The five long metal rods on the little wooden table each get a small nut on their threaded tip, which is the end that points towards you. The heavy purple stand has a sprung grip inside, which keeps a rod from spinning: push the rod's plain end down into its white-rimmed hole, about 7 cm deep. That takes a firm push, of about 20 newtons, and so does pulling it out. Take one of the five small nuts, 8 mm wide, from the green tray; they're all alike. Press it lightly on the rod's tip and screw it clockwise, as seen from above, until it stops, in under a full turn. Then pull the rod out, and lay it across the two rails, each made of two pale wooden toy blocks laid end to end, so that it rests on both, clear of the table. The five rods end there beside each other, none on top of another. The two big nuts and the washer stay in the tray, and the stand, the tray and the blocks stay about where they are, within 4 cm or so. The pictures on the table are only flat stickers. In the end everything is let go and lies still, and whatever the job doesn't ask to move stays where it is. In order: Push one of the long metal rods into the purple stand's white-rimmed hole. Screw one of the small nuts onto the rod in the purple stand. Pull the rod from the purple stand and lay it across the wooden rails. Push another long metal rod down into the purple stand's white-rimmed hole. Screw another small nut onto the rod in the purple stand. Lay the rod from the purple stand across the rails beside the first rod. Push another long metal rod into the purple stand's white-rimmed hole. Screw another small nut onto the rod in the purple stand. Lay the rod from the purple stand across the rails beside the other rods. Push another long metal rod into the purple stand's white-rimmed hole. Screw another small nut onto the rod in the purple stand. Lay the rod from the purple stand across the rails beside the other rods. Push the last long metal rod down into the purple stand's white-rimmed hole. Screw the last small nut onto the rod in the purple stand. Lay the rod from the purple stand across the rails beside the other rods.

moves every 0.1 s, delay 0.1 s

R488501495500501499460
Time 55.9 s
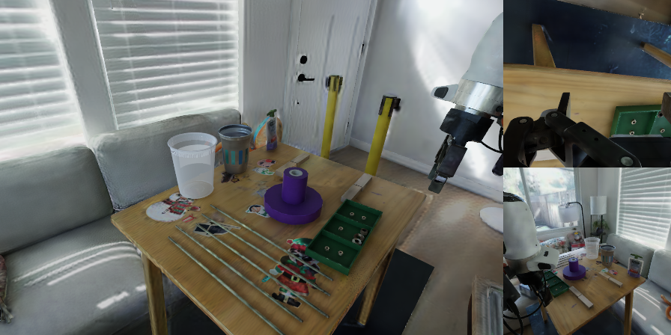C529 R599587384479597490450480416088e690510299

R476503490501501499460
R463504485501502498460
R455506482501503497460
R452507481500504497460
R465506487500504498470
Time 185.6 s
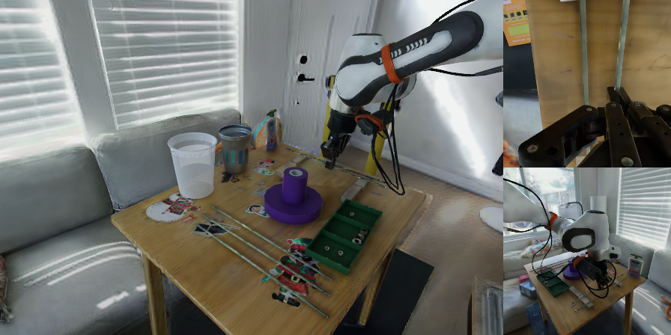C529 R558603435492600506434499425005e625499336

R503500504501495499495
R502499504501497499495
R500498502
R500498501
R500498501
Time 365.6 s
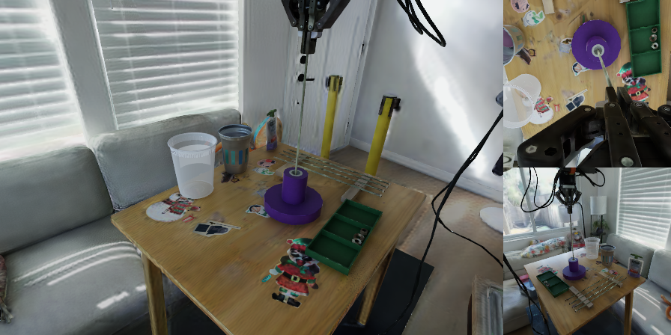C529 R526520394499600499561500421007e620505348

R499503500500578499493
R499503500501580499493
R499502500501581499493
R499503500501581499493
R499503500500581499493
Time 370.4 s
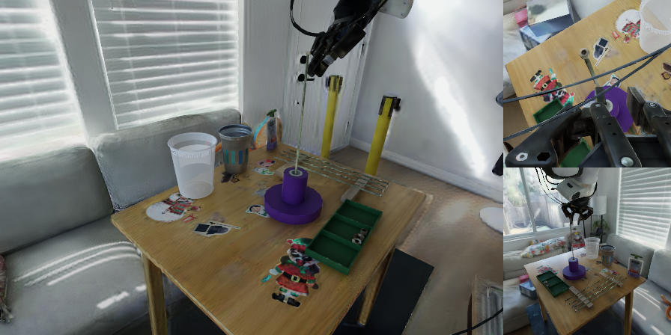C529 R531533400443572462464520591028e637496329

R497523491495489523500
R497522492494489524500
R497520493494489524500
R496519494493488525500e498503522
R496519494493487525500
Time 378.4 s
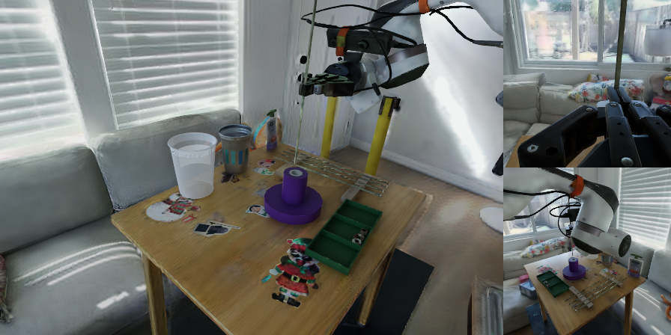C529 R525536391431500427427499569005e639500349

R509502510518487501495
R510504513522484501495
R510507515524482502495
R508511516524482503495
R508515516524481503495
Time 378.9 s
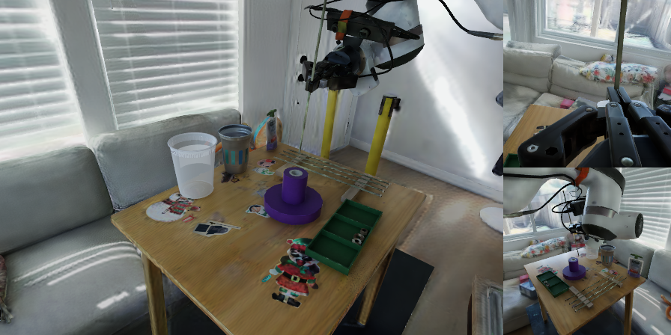C529 R529535394442517420419487557005e639503356

R507519516524481503495
R507522517524481503495
R507524517524481503495
R507525517524481503495
R507526517525481503495
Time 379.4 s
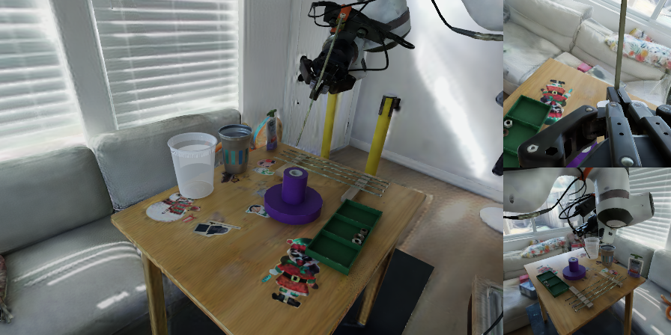C529 R533542400458538418410473534005e637508365

R507526516525481503495
R507527516525481503495
R507527516525481502495
R508528516525480502495
R508528516525480502495
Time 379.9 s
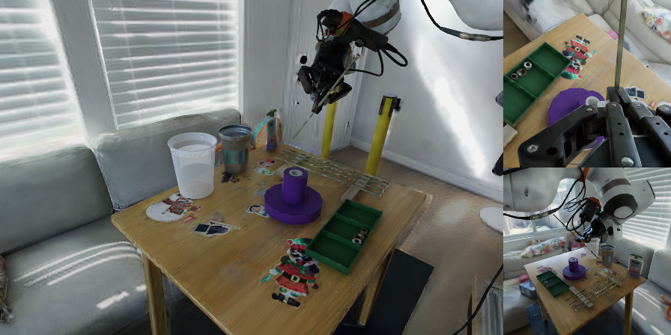C529 R537552405473560425406465506005e633511369

R507529516525481502495
R506530517526481502495
R506531517526481503495
R507532516527481502495
R509534514528481502495
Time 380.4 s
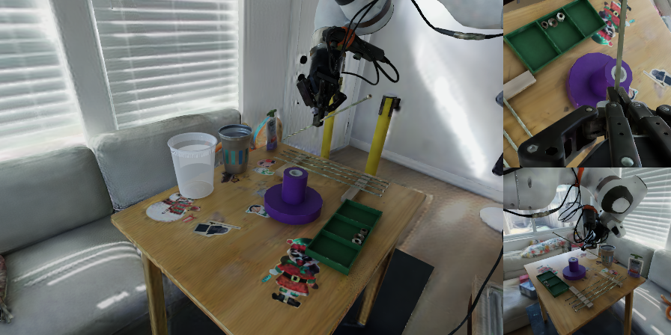C529 R539562411486577438409465477005e631511367

R512536512528481501495
R514537511529481501495
R516539511529481500495
R518540511529480500495
R519541511529480499495
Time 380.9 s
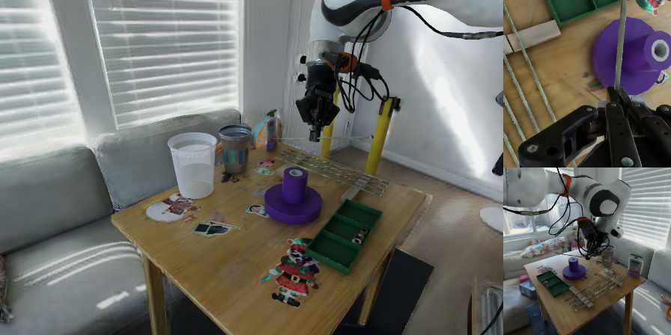C529 R540577416492592462418473450005e631506359

R520541511529480499495
R521540512529480499495
R521538511527481499495
R521533510524483499495
R520528509521485499495
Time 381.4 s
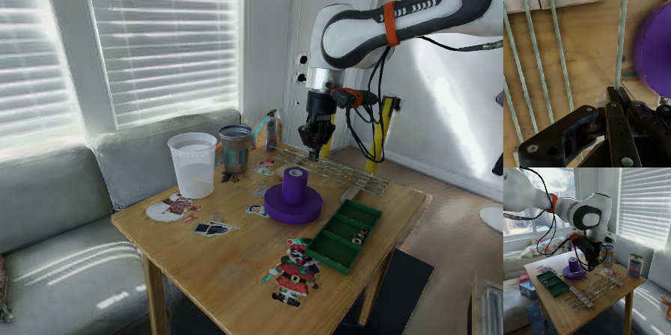C529 R542591419495599485428486432005e632501349

R518520509517487499495
R516515508513490498495
R513511507510492498495
R510509507508493498495
R508508507507494499495
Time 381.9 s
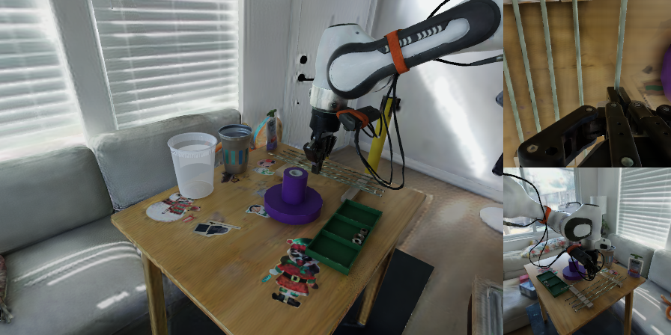C529 R545599420496600496433495426005e632499344

R507507507507494499495
R506508507506494499495
R506508507506494499495
R505506507506494499495
R504504508506494499495
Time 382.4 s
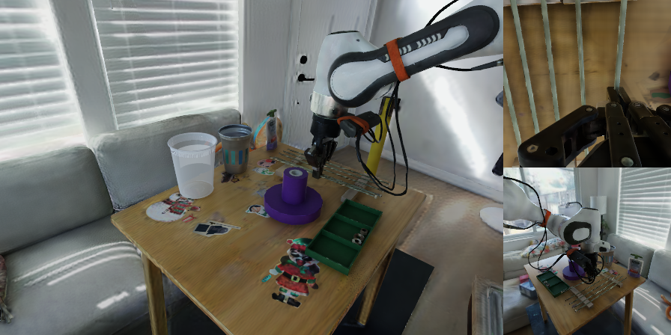C529 R546602420496600497433496426005e632499344

R504502508506495499495
R503500508505495500495
R503500507505495500495
R503500507505495500495
R504500506504495499495
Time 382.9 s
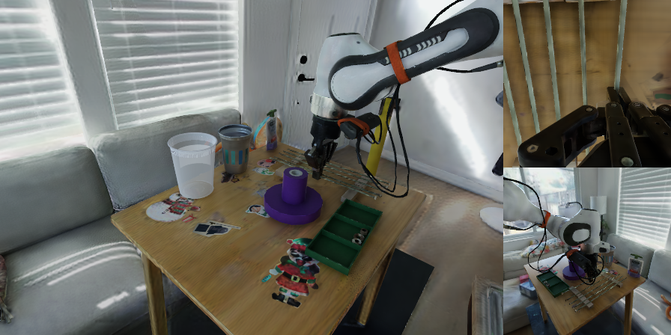C529 R546603421496600499435497424005e632499344

R504499504503497499495
R503498502502498499495
R503498501
R502498500
R502499500
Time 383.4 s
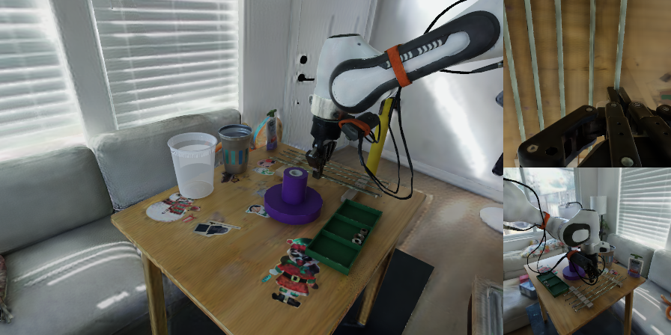C529 R547603422497600502437500422005e632499344

hold
hold
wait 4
R499503499
R499506499
R498506499
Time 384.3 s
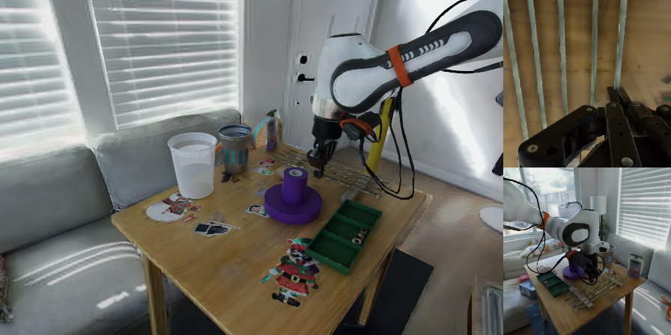C529 R547603422497600502437500422005e633499343

R498504500
R498503500500500501514
R497502501500500501510
R498502500500500501509
R498502500
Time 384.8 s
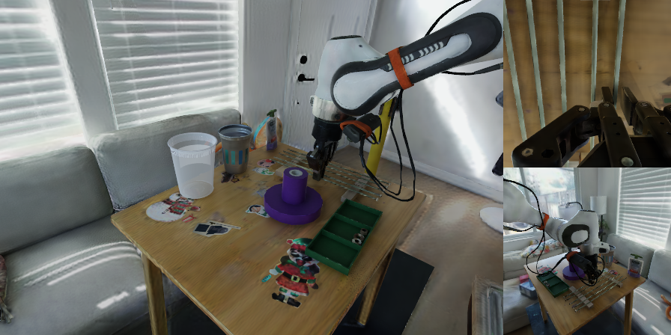C529 R547604422497600503437500422015e633499343

R499491500
R499479500
R499458500499500500540
R499439498499500500540
R499425496498500500540
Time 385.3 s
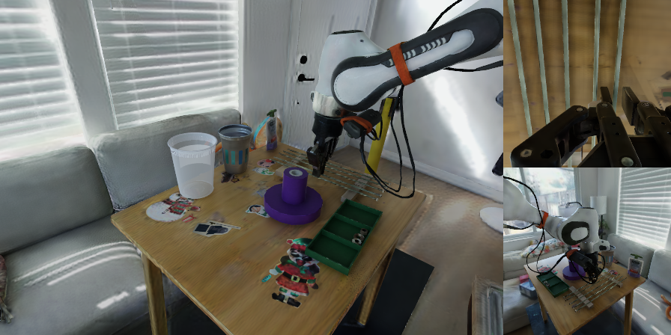C529 R547599423497600504437501422024e633499341

R499418495498500500540
R499418494497500501540
R498421494496500501540
R498434495496500501530
R497446495495500501520
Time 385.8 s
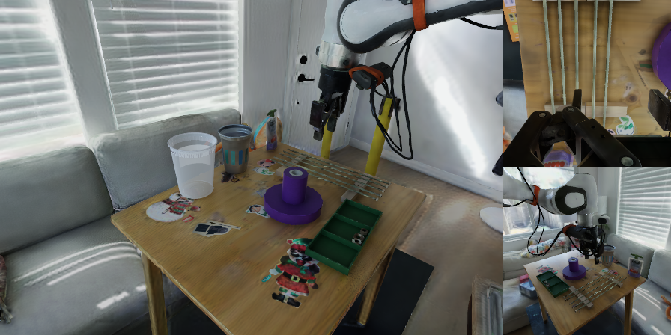C529 R547571423498600506437504423073e634497334

R497466495495500502510
R497481495495499502500
R497492495495499502500
R497496495495499501500
R496496494495499501500
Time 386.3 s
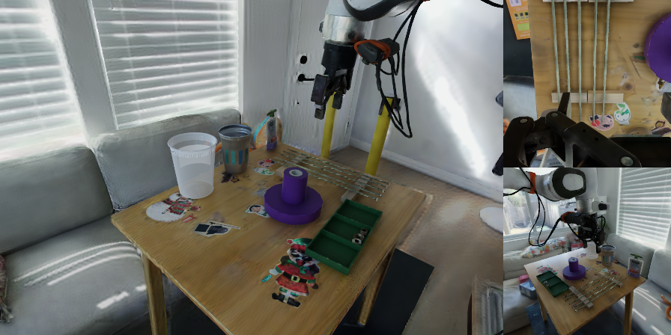C529 R548561423498600507437504423088e634497334

R496496494495500501500
R495496496496500501500
R496497498497500501500
R497499499
R497500499
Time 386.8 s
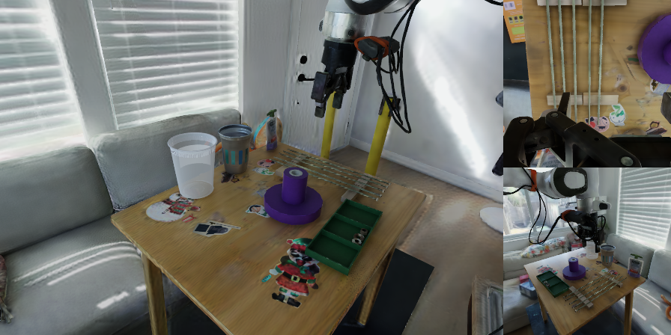C529 R547560422497600503437500423088e634497335

hold
hold
hold
hold
R502500501
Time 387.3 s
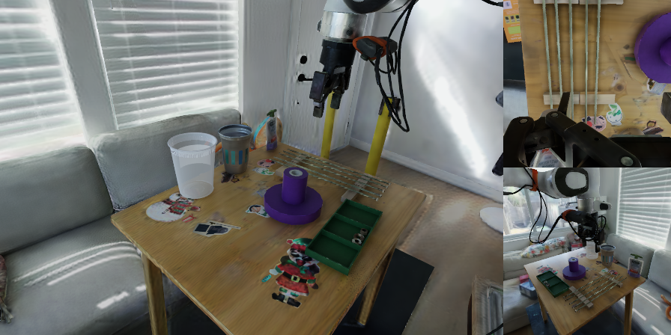C529 R546560422497600501437499422088e634497336

R502500501
hold
hold
hold
hold
hold
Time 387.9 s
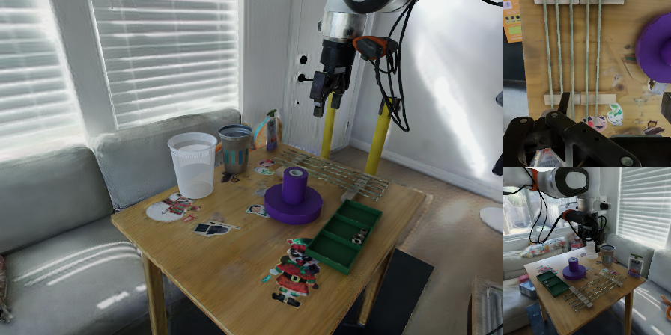C529 R546560422497600501437499422088e634497336

hold
hold
hold
hold
hold
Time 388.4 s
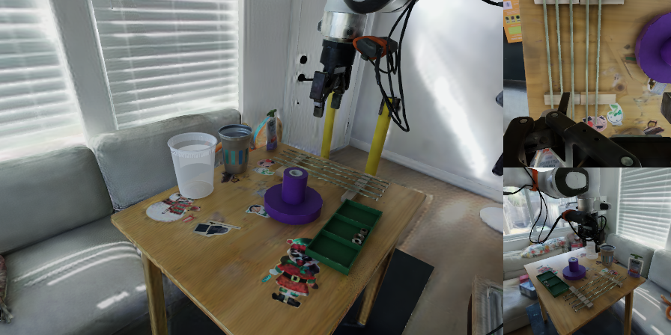C529 R546560422497600502437499422088e634497336

hold
hold
hold
hold
hold
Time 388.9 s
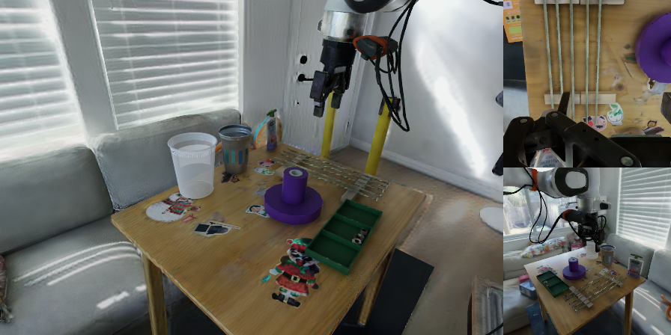C529 R546560422497600502437499422088e634497336

done
